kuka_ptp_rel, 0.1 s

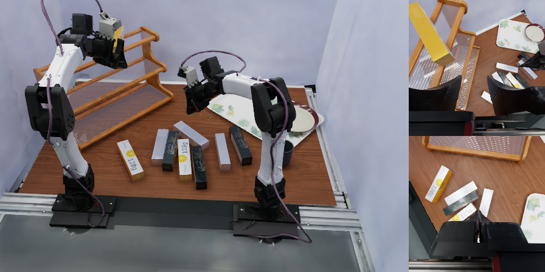R joints 33 96 74 -23 -25 -16, 338 -15 167, 31 70 -64, 88 -47 -9, 0. L joints -1 83 91 -41 24 15, 400 241 329, 76 -41 -50, -47 -88 1, 64. Camera -719 -123 1005, 74 3 -67, 5 -100 1

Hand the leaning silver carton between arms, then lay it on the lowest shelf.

R: PTP_REL {A1 0.04, A2 -1.06, A3 -2.82, A4 3.43, A5 2.18, A6 1.14}
R: GRIP(40.0)
L: GRIP(64.1)
